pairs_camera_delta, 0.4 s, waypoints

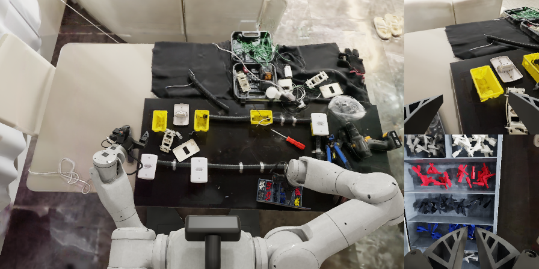R 382 250 1216, -3 44 90, 17 -88 44, 10. L -283 -16 1139, 23 -51 83, 96 27 -10, 90. Camera 1248, 1 -35 -94

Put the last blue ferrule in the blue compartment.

R: position x=-29 y=-17 z=-38 rotation rx=+0.0 ry=+0.0 rz=-0.6 grip=-1
